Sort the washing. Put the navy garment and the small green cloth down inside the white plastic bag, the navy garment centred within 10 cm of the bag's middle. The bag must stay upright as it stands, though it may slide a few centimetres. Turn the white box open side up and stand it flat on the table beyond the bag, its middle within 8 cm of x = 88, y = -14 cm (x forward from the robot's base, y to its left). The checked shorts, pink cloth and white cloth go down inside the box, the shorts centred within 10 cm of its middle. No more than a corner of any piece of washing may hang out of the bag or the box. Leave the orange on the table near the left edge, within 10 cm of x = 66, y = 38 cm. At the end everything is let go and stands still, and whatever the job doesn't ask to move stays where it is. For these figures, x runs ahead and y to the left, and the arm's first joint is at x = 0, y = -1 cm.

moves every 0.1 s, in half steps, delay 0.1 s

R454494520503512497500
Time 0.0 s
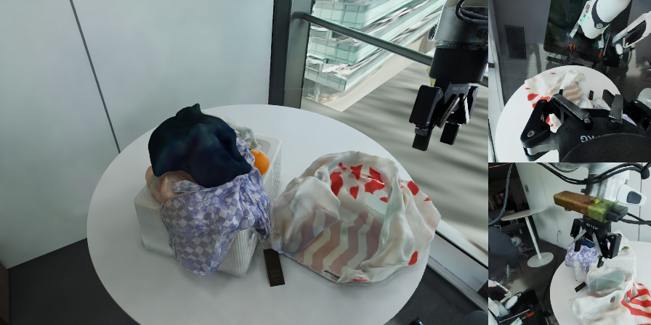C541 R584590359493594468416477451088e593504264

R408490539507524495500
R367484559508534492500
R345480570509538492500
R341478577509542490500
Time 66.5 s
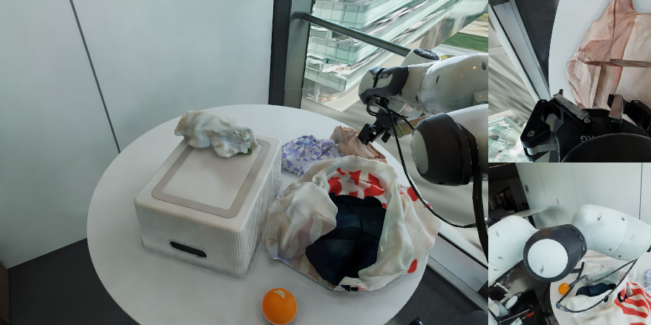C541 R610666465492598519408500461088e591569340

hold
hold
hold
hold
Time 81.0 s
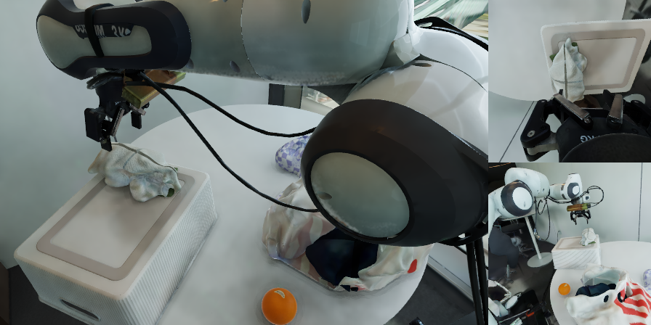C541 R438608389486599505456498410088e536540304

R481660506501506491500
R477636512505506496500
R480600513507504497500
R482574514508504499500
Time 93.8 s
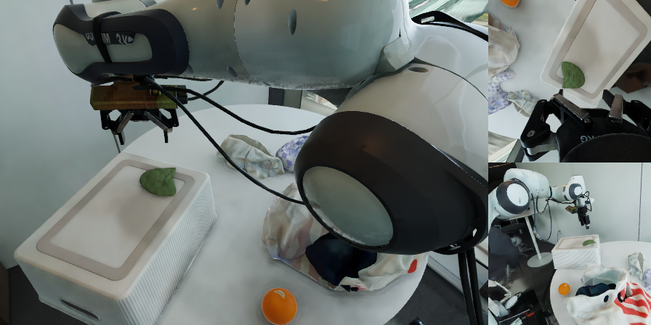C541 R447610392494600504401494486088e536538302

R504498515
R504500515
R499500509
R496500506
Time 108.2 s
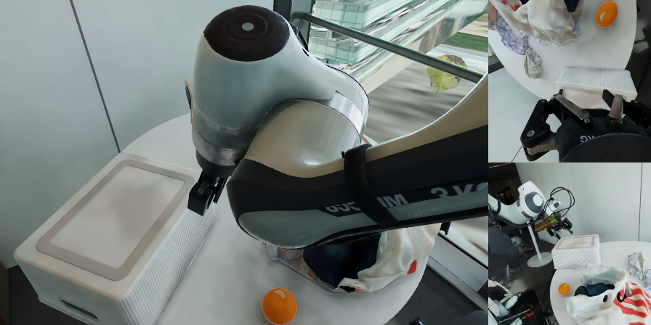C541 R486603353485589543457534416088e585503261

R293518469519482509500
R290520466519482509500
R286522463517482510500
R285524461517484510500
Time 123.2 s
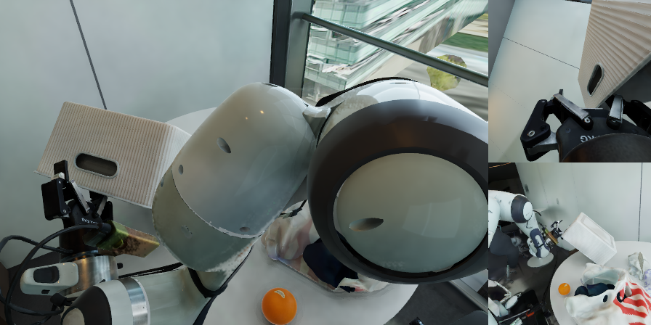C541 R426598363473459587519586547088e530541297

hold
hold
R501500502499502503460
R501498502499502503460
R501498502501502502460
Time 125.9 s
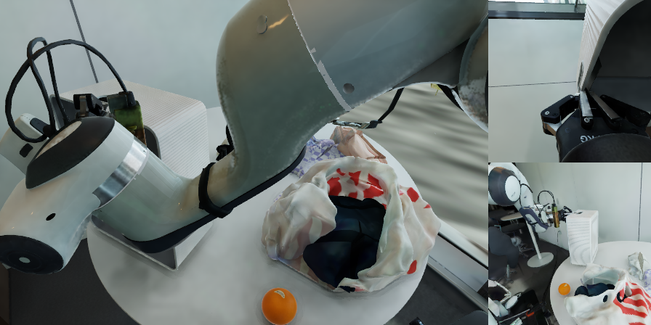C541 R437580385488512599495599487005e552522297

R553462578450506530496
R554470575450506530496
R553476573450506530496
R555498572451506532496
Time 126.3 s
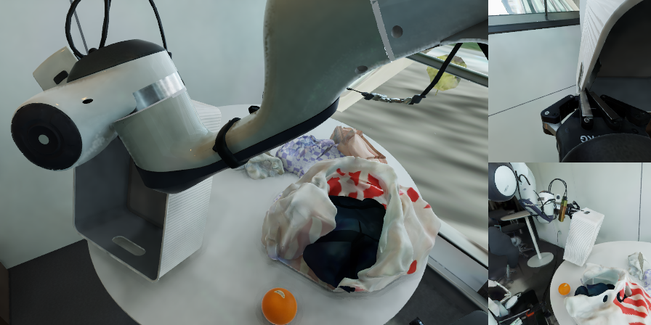C541 R445579397490538592479590461005e559519298

R555514572451506534496
R553534569452506536496
R552548567451506538496
R547574565450506541496
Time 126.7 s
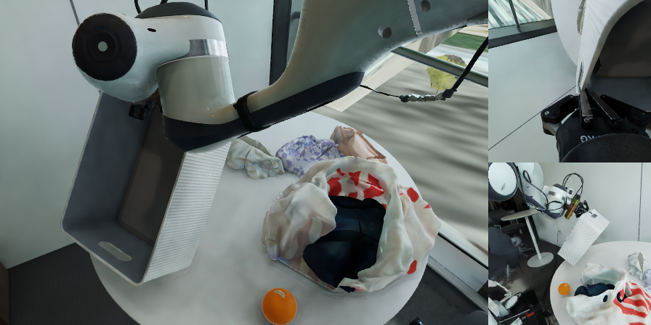C541 R456584407488559580464573441005e566519303

R544594566448504542496
R539616561449504544496
R532636554449502544496
R526648550451502543496
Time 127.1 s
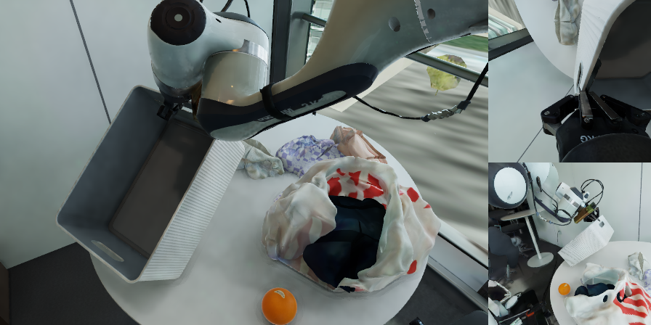C541 R466599416481574564451549428005e573524312

R522652547451500543496
R520648552455500541496
R519638559456498540496
R515614561464498537496
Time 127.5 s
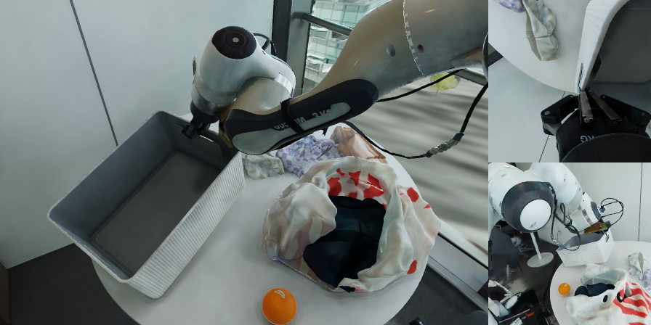C541 R473624422470584546443523421005e581536325

R510594559469498535496
R502570549478500531496
R496550541483500527496
R488522529490500522496
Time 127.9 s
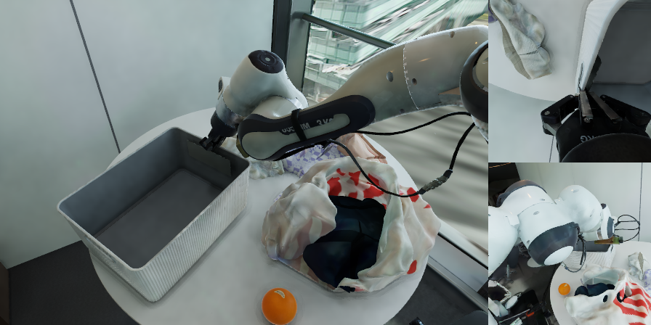C541 R478641429460586532442503419005e588552335

R485500522494500516496
R485486515498502512496
R490486513499502509496
R494486511499502507496
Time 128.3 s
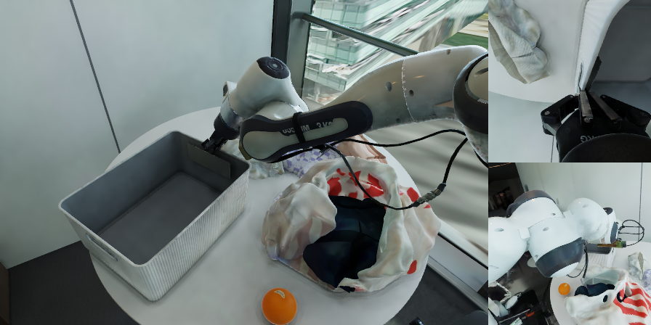C541 R477644430455585529442498418005e590558337

R494486511499502507496
R496488511499502507496
R497490508
R499492507
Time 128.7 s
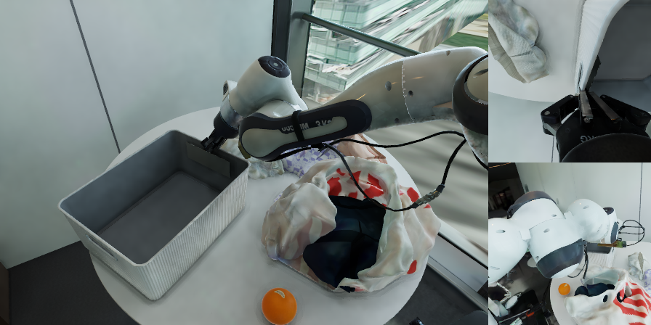C541 R476643431454584528442496419005e590559337

R502494504
R502496504
hold
hold
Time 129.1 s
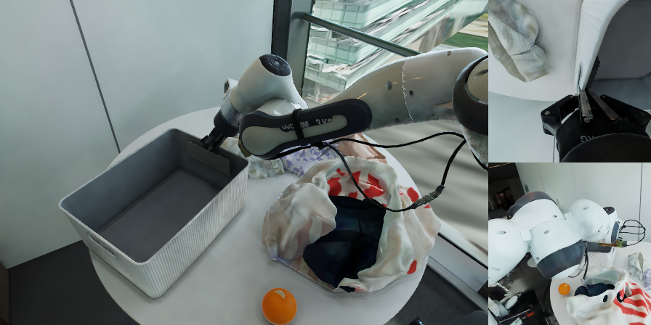C541 R476642432453583529442495419005e590559337

hold
hold
hold
R501502497502500499540
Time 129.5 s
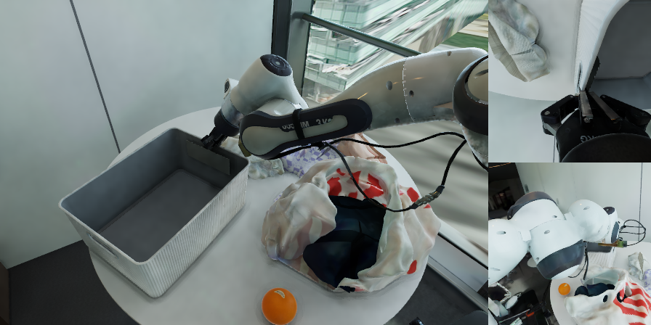C541 R476642432452583529442495419005e590559337

R501502497501500497540
R501502497501500497540
R504508494498500496540
R504508494498500496540
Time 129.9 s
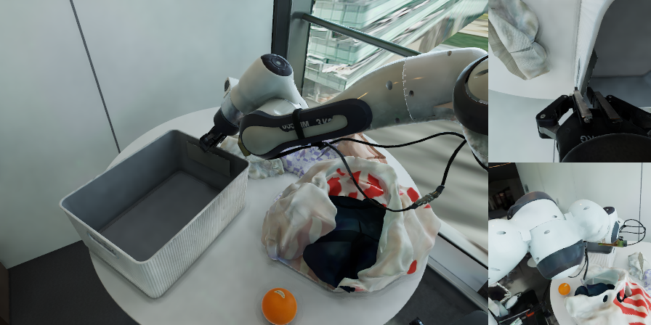C541 R476641432451582529442495419030e590559337

R504510494498500496540
R504510494498500496540
R505508496498500496534
R505508496498500496525
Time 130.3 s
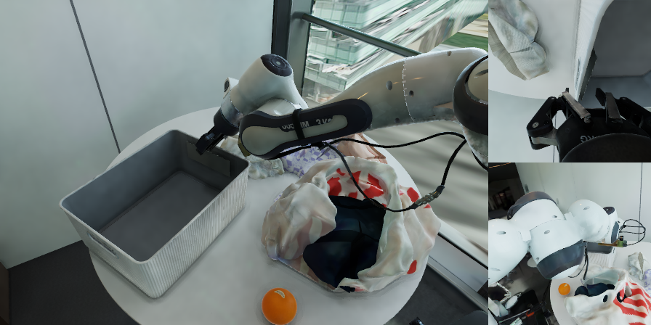C541 R476641432452582529442495419068e590559337

R506506498500500496515
R504504500501500497506
R504502500
hold
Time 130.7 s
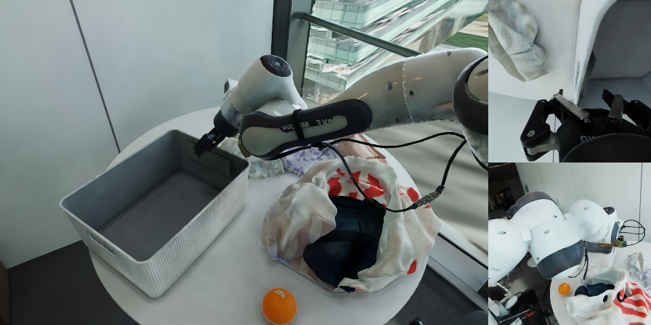C541 R476642432452583529442494419088e590559337

hold
hold
hold
hold
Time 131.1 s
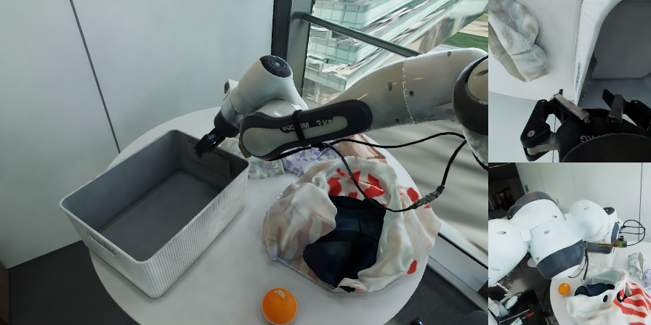C541 R476643432453583529442495419088e590559337

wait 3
R516462491
R533426480
R535390476
R537368474
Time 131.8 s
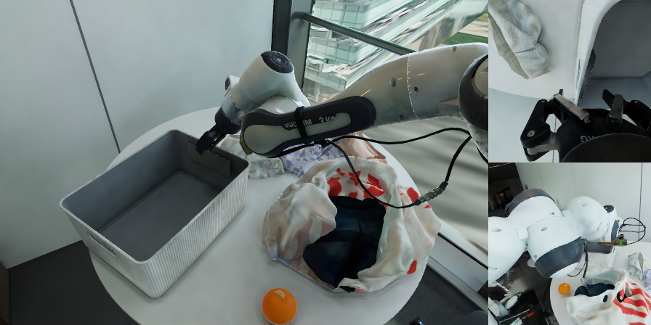C541 R478638432453583530442497419088e591556336

R527360476
R516360476494500501500
R507362480494500501500
R502364484494498501500
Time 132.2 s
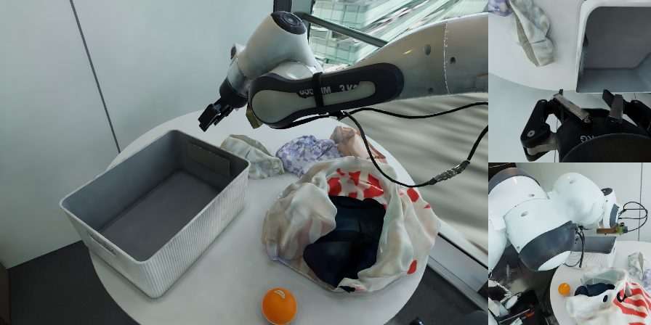C541 R481617430454583532441498419088e597547331

R502404488
R504440494
R504472500495496504500
R503488503495496504500
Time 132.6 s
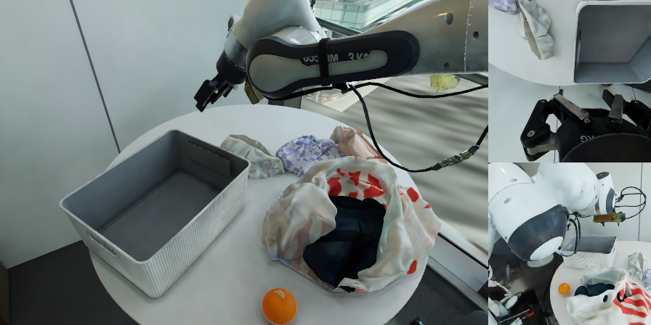C541 R481604428455584531440498420088e597541328

R503490503496496506500
R501490502496496506500
R499490503496496506500
R496492502498496505500
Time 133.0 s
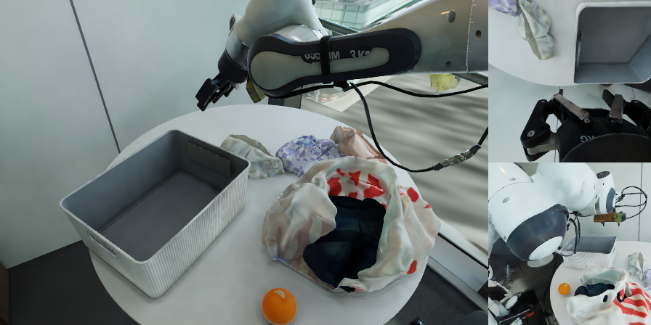C541 R482604429455584531441497420088e598541328

R494494502
R494498502
R496502502
hold
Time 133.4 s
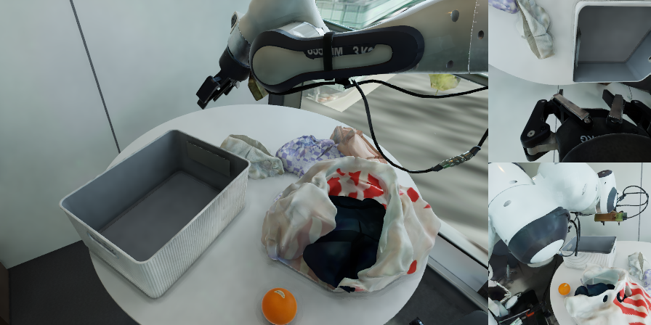C541 R482603429453583529442496419088e598542328

hold
hold
R500506500499502498500e493496499
R506528499495500493500e487496499
R512562497491500489500e474494500
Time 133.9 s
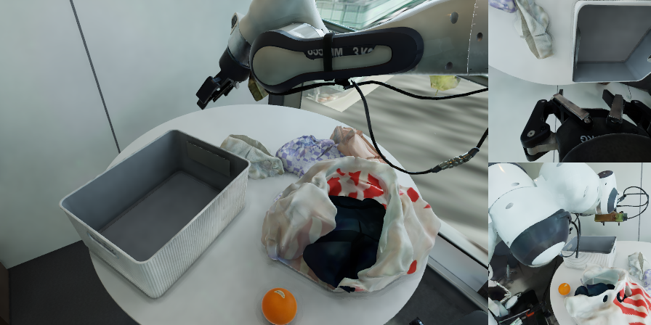C541 R481603428452583528442495419088e598543329

R522598501488500483500e459492500
R535620507487500480500e443488498
R554624514488502477500e431480492
R575608527492506475500e428470485
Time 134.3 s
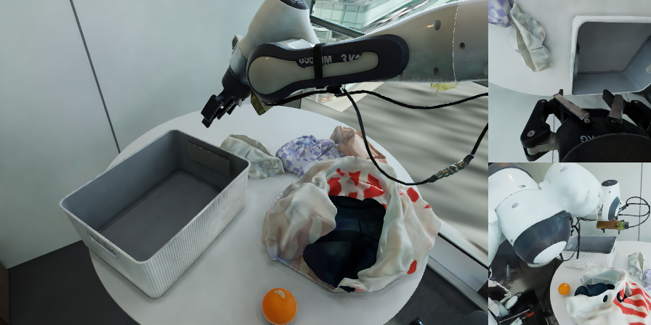C541 R484619427456588519443490418088e595544330

R591584539496510476500e428462479
R603554552501512476500e430458473
R609526562507514480500e435456469
R611500566510514483500e440456467
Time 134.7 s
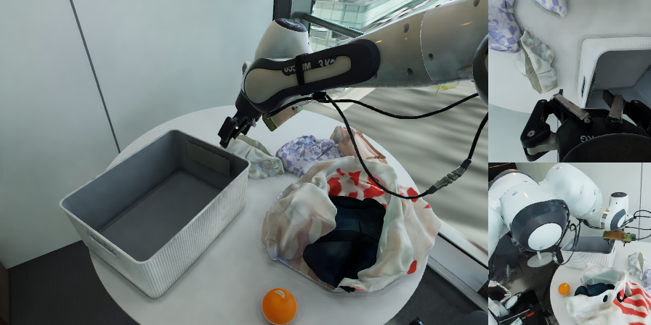C541 R496635430466593513441489420088e586542329

R606480565512514486500e449458467
R595468559513514490500e458462468
R578464551514512492500e469468472
R557470537512510493500e478476479
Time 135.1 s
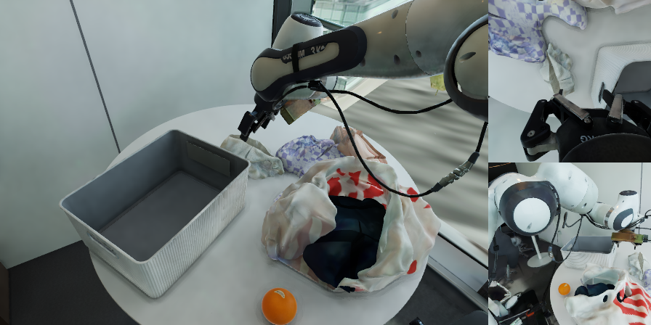C541 R509635439471594517436495423088e579538326

R538482523508508494500e487482484
R523490514507506497500
R519496509506506498500
R517498510506504498500
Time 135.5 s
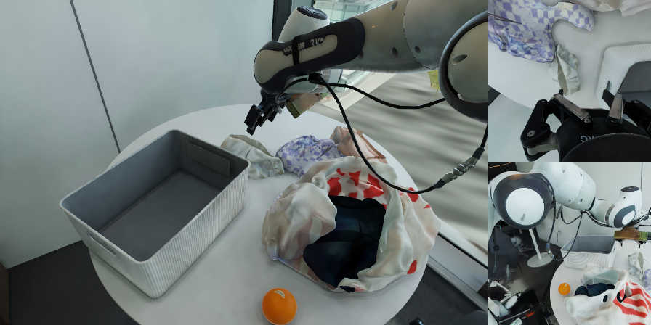C541 R513632441473594520435498424088e577536324

R519498509506504498500
R519498509506504498500
R516498506
R511500500
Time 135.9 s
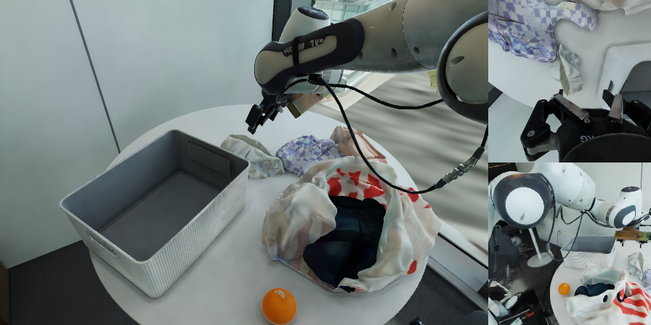C541 R514632443474594522434499425088e577536324

R507500495
R503500492
R501500493
R500500496
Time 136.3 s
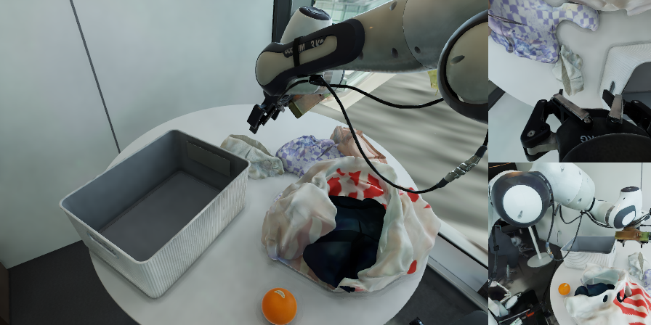C541 R515632443475594523434500425088e577535324

hold
hold
hold
hold
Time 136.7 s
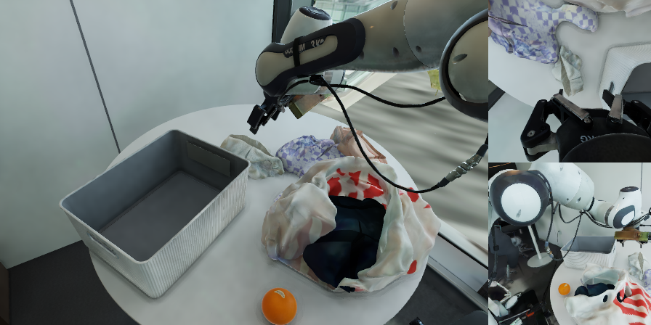C541 R515632442475594523434500425088e577535324

R489550511497494497500
R480600519498486494500
R469646529496480491500
R462674543497476488500
R457678553499480492500
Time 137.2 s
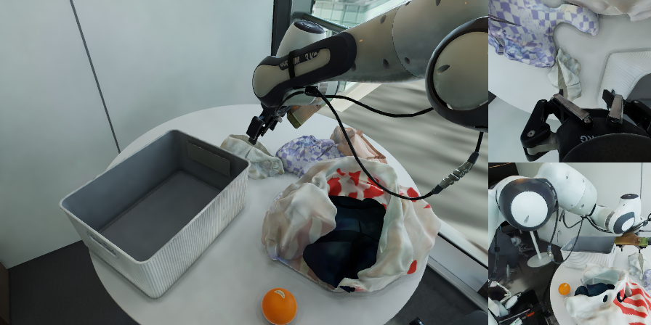C541 R514643441476595519438500422088e575540327

R456674560501484493500
R463652561503490497500
R469630559506494498500
R476602556506496498500
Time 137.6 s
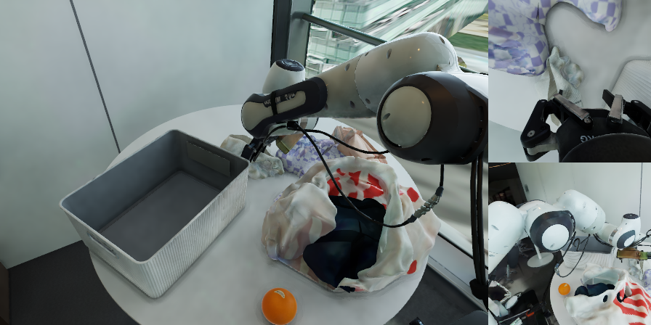C541 R508667444478596515444499417088e570558335

R482582549506498498500
R489554541
R494534533
R500518526
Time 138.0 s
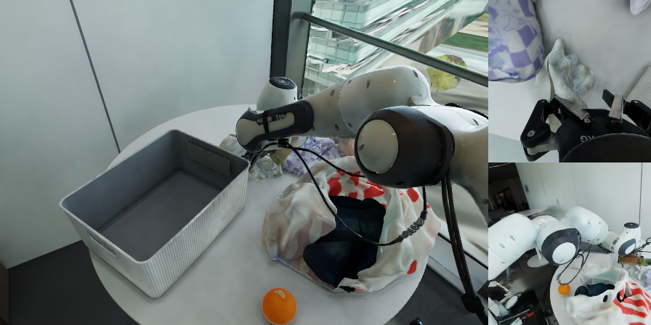C541 R505677447477596516444500417088e567570337

R502514521
R505514517
R504510515
R504506514
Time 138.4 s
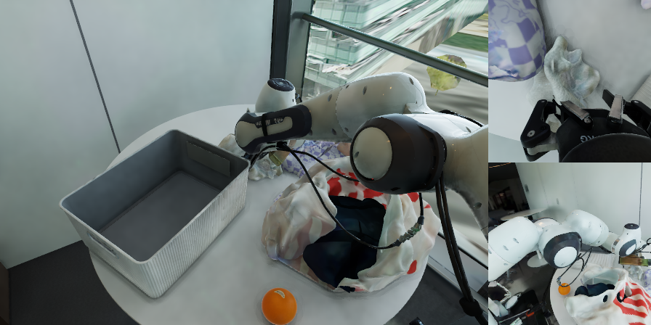C541 R505679449478596516445502417088e566573338

R501500513
R500492511
R498488505
R498490501
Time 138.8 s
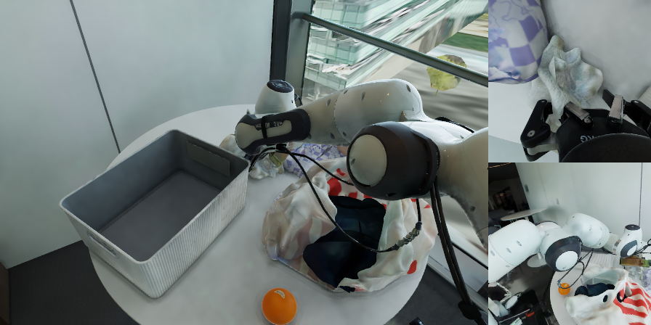C541 R506680450479596516445502417088e566576338

R497492499
R498494496
R498496496
R498496496
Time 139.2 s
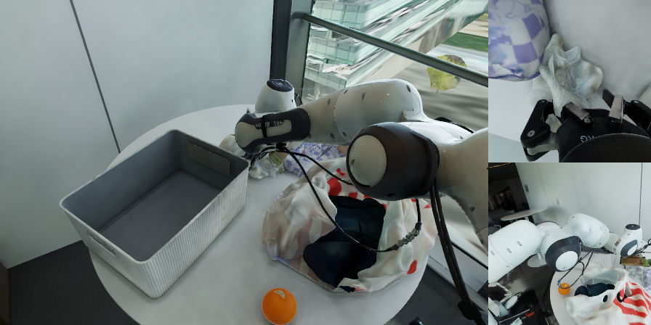C541 R505680451479596517445502417088e565576338

R498496496
R500496496
R500496496
R503496497
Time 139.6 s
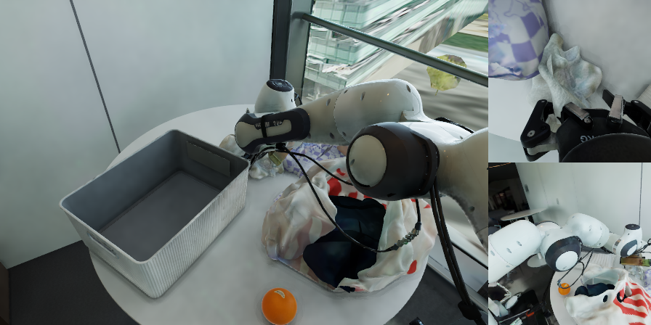C541 R505679451478596517445502417088e565576338

R503496497
R503498497
R503498497
R503500497
R502500495
R503500497
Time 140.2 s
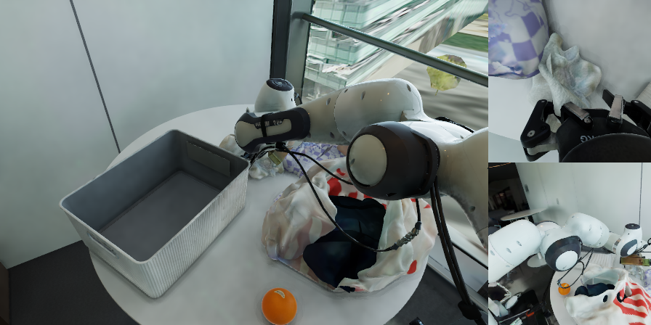C541 R505679451478596517445502417088e565576338

R503500497500500500460
R504498498500500500460
R502498499500500500460
R500498500500500500460
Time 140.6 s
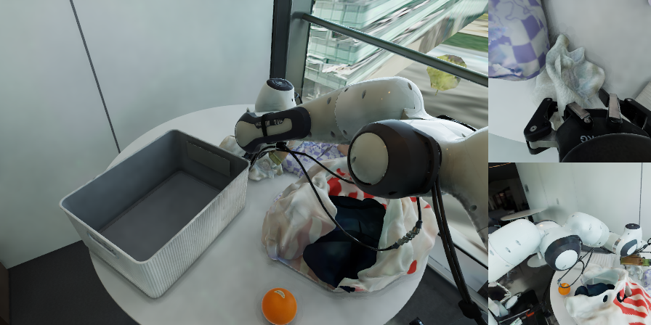C541 R505679450479596517445502417070e566575338

R500502500500500500460
R500506500500500500460
R500508500500500500460
R502508499500500500460
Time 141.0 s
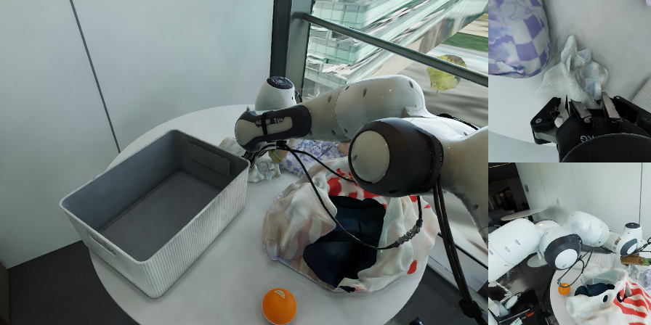C541 R505678450478596517445502417048e566574338

R502508499500500500460
R502508499500500500460
R502508499
R502508499
R502482499
R502458499
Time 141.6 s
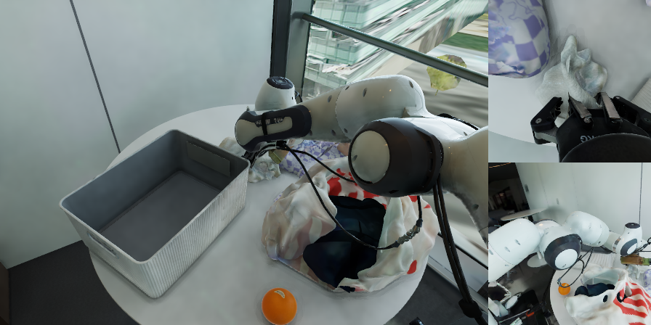C541 R505678450478596517445502417047e566574338

R502412499
R501368502
R500332500
R500314496
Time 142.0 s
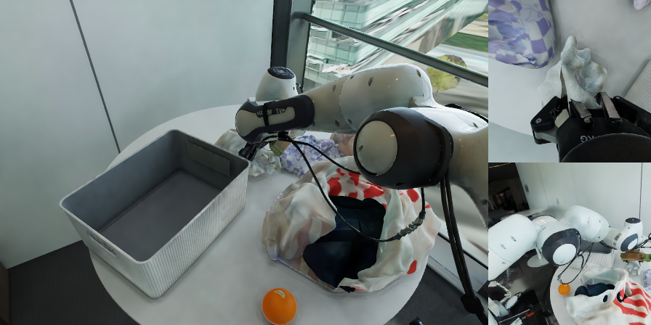C541 R505668451478596517445503417047e567568337

R501312491
R500316489
R487326475
R476332465
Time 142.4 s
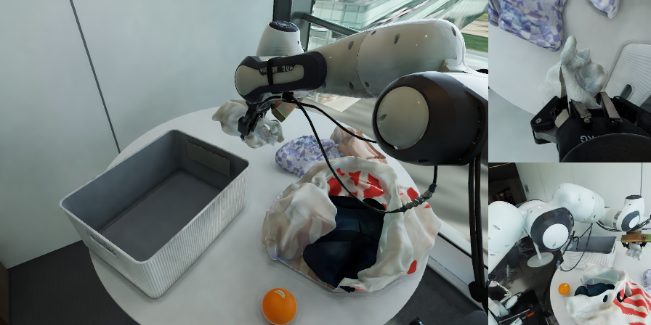C541 R506641452480596518445504417047e568555333

R464370452494516502490
R458404446491534504490
R451440442488548503490
R448460440488556503490
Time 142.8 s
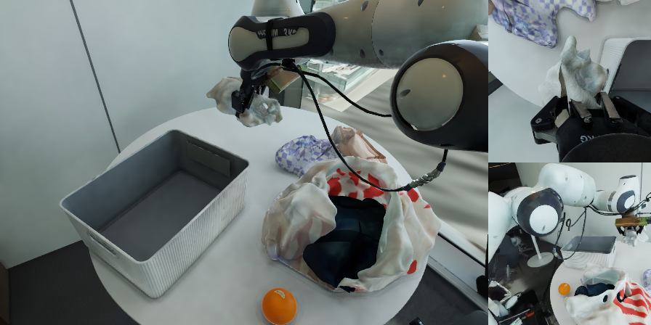C541 R502622446481597517437501422047e568544328

R447474438487560501490
R446478434489560500490
R444480430488562498490
R443482427488562498490
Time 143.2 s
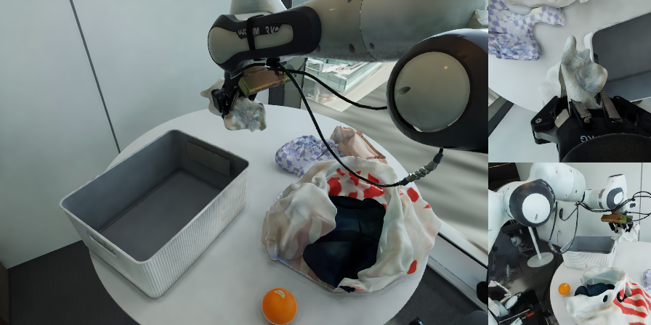C541 R494620437486598516417497444047e563539323

R442482425488562498490
R441482427489562500490
R441482427491562499490
R441482427491562499490
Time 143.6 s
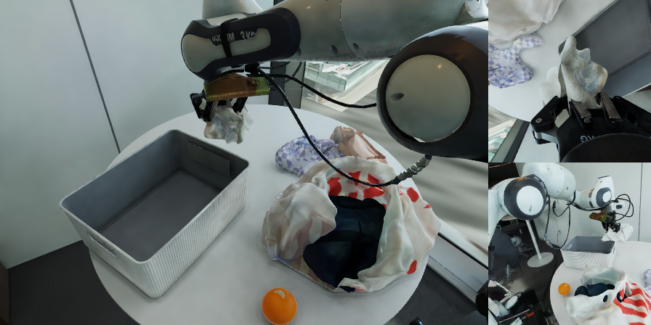C541 R485619425491599513404495473047e558536318

R439482428489562500490
R438484426489562500490
R437484429489564500490
R435486430489564500490
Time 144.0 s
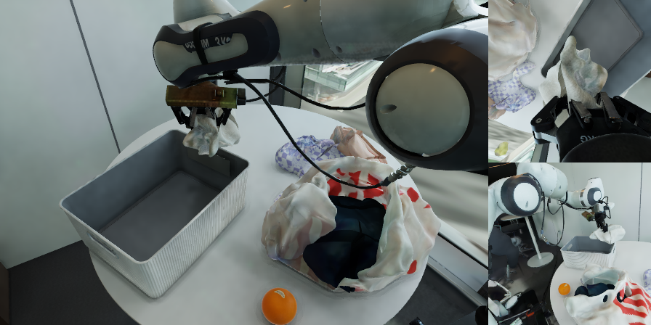C541 R476619414497600509400496504047e553535314

R435490434487562501490
R435494439488562503490
R439502448488562503490
R440512456488562503490
